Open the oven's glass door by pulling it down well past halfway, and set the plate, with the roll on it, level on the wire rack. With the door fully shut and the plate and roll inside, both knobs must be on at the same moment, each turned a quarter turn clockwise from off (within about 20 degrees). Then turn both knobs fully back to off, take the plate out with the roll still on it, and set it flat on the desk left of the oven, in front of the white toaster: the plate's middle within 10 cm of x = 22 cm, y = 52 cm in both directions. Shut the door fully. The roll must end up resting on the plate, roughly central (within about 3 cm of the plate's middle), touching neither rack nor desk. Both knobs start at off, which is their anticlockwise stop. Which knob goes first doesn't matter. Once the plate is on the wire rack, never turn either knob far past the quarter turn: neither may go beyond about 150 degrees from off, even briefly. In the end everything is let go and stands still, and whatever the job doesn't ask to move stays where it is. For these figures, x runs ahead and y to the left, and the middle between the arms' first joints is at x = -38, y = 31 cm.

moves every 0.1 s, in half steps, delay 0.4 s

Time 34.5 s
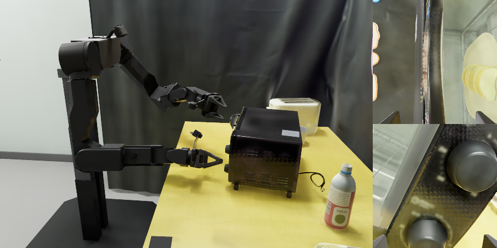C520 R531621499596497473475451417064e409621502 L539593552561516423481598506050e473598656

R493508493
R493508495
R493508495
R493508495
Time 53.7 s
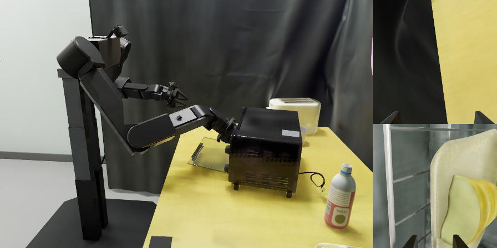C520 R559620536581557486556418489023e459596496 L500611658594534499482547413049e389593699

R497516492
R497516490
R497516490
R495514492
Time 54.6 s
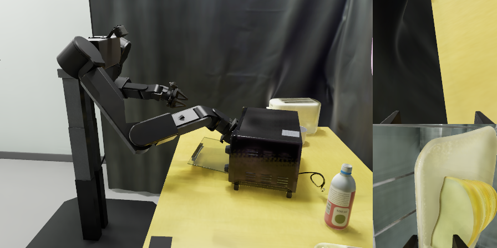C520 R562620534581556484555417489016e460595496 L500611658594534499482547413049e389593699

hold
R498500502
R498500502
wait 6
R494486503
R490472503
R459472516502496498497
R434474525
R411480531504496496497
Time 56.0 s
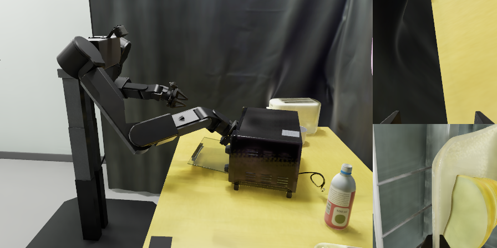C520 R561622534581557483556418490004e460596496 L500611658594534499482547413049e389593699

R406476529504494496497
R403478534502494496497
R401478532501494494497
R401478536503494494497
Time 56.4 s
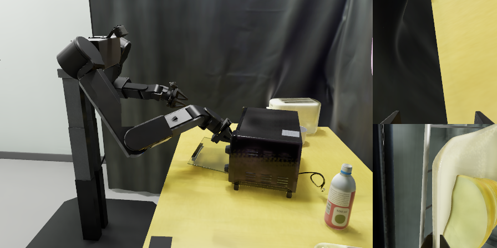C520 R550621538580558483557419491004e454600496 L500611658594534499482547413049e389593699

R401476534504494496497
R410476549504488496497
R420474560503484494497
R465478588503474492497
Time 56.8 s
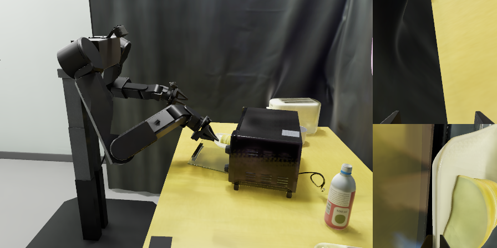C520 R530621544580558484557419492004e442608495 L500611658594534499482547413049e389593699

R507482612503464494497e542500538
R544482620501462494497
R568480614501464492497
R572490601497464494497
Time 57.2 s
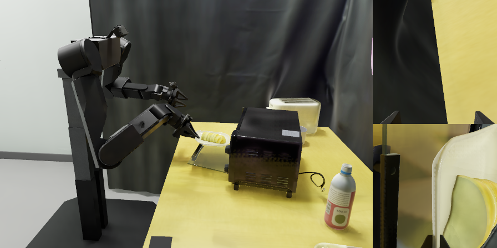C520 R512621554580559491559419496004e433613496 L500611658594534499482547413049e389593699

R568496602495464494497
R576504599495468494497
R584514594498472496497
R594532575496482496497
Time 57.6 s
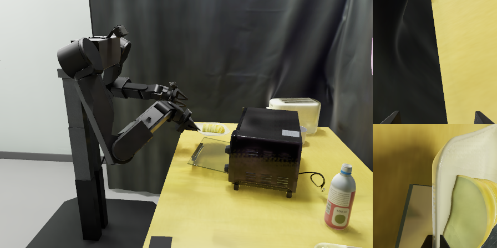C520 R516622578579558517557419510004e444611504 L500611658594534499482547413049e389593699

R600548558493488495497
R588552539494494497497
R577548524492498499497
R557532508494500497497
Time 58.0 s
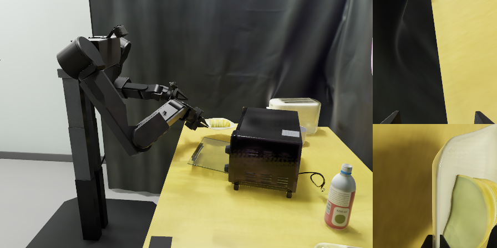C520 R528626600573557537552418523004e459604514 L500611658594534499482547413049e389593699

R542516502496500496497
R530510495
R526508495497502494497
R518512494
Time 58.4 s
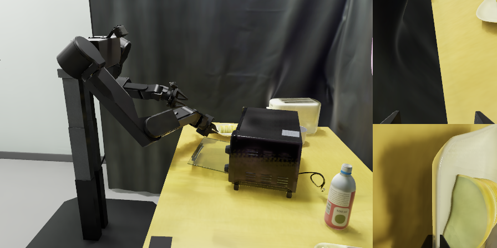C520 R540638610570558541551419528003e467599524 L500611658594534499482547413049e389593699

R513514493
R513510491e512486499
R511508489e512486497
R511508487
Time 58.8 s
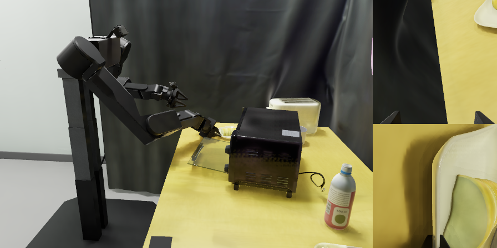C520 R543642611571557541550418527004e468598527 L500611658594534499482547413049e389593699

R511506487
R511506487
R511506485
R509504487
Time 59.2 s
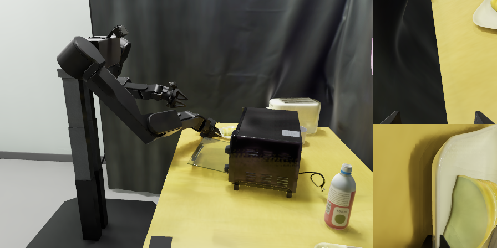C520 R543642611572556541548417528004e469597528 L500611658594534499482547413049e389593699

R505504489
R505504491
R503504494
R503504494
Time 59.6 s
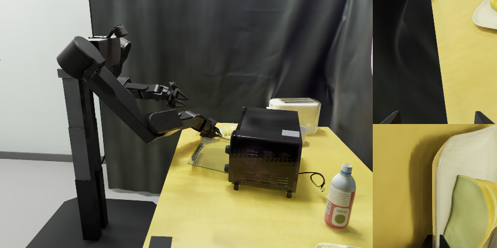C520 R544642611572556541548417528004e470596528 L500611658594534499482547413049e389593699

R501504494
R501504494
R501504494
R501504494
R501504494
R499504494
R499504494
R500504496
R500502496
R500502496
R500502496
R500502496
R500502496
R500502496
R500502496500500500519
R500502496500500500519
R500504496498500500516
R495512494498500502505
R495514494
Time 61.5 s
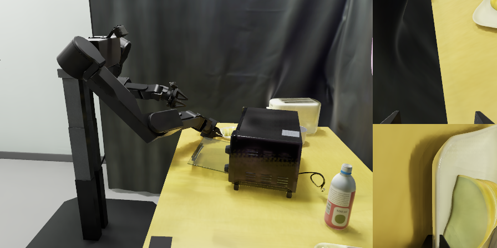C520 R544642611572556541549417528005e470596528 L500611658594534499482547413049e389593699

R493514495
R493514495
R482502486
R470492479
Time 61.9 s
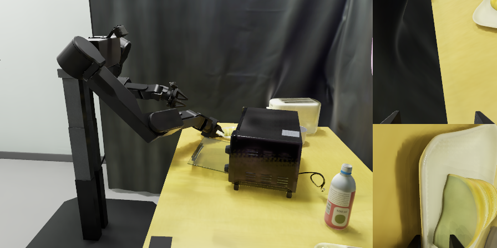C520 R545641611573555541548417528019e470596527 L500611658594534499482547413049e389593699

R460472478502498502531
R453452491504498500530
R443418494506496499519
R437388494510494497504
R441382468515496488500
R444390443519500484500
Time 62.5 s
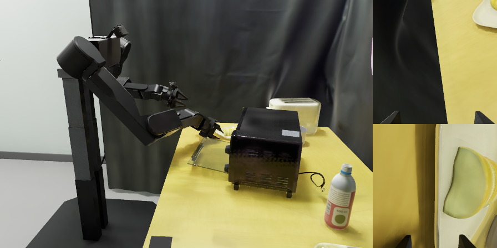C520 R542639604572558537550419530039e469596521 L500611658594534499482547413049e389593699

R439430412515504488500
R435446412513504489500
R437442416513502487500
R441442413515502486500
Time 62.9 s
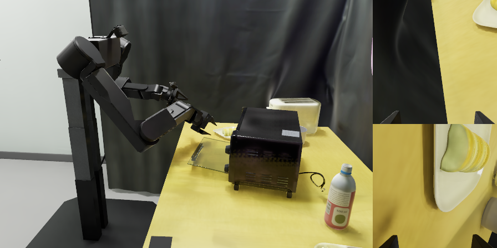C520 R531628594572560535552420531049e463598508 L500611658594534499482547413049e389593699

R443444409513504487500
R441448409511504489500
R439448414513504489500
R441448409513504487500
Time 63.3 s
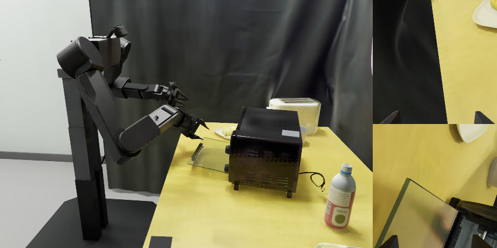C520 R520624570576557531551418525049e449598487 L500611658594534499482547413049e389593699

R441454409511504487500
R442456407507506489500
R445456409507504489500
R445454409509504487500
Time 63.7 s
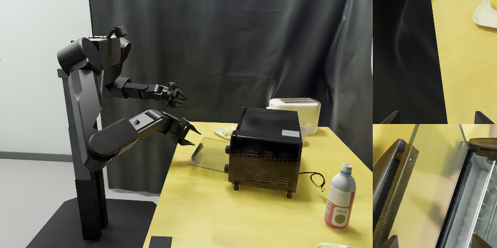C520 R510620546581553527549415519049e431591468 L500611658594534499482547413049e389593699

R442460407507506489500
R443466409507504491500
R452466424507502491500
R459476432503504494500e464410479
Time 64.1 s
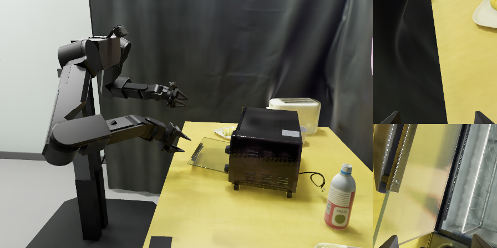C520 R500617521585548523546412513049e412576452 L500611658594534499482547413049e389593699

R476482462504502496500e479448492 L503504486504506498500
R484488485 L505508471508512497500
R499480508507498493500 L511518445514524495500
R501484514506498495500 L518522422519534490500
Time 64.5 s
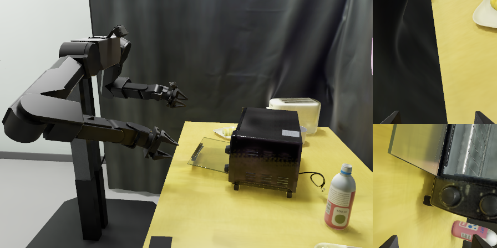C520 R489612500588544520543410509049e399554443 L500611658594534499482547413049e389593699

R504484522508498495500 L525532409525540489500
R504484524508498495500 L528538401529546489500
R504482524507498493500 L521530444516526496500
R504482524507496493500 L513514493506504499500
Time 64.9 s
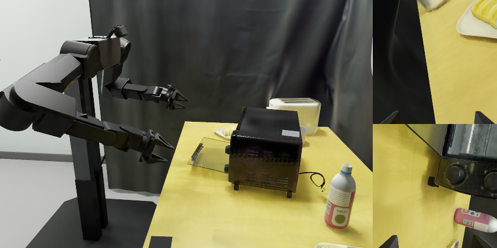C520 R486612494588545518544411509049e397546442 L500612649595530489474554420049e391594699

R500488522506496495500 L507506507
R500492518 L505506508
R500494516 L505506508
R499496508 L507506507
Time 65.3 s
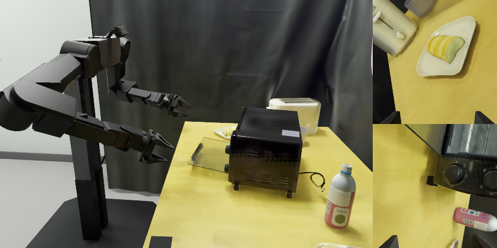C520 R486612494588544518543410509049e397546442 L503616633592526470460566436049e401597698

R500496504 L505504506
L502502504
hold
hold
